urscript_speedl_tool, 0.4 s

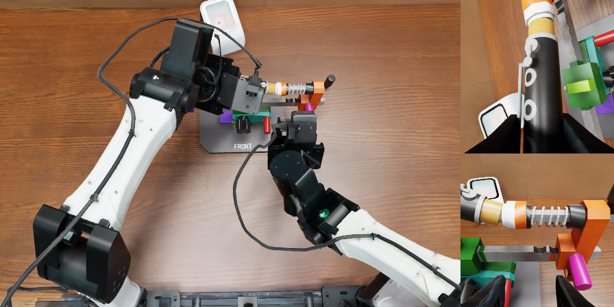R 120 727 301, 0 35 94, 100 -3 1, 37. L 7 687 374, 50 74 45, -21 61 -77, 31. Camera 896, 0 95 31, 100 0 0

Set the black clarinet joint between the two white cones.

speedl(in_tool([0.007, 0.075, 0.014, 0.03, 0.00, 0.03]), a=5) # right
rq_move(156) # right
speedl(in_tool([0.000, 0.000, 0.000, 0.00, 0.00, 0.00]), a=5) # left
rq_move(255) # left
